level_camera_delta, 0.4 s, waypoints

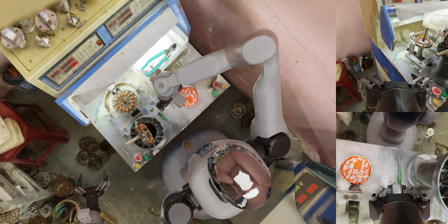R -27 1259 186, -6 98 -18, -64 -17 -75, 22. L -333 1177 -103, -17 58 79, 98 0 21, 101. Camera 1344, -1 99 13, 100 1 0

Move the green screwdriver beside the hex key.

R498509496500500500499
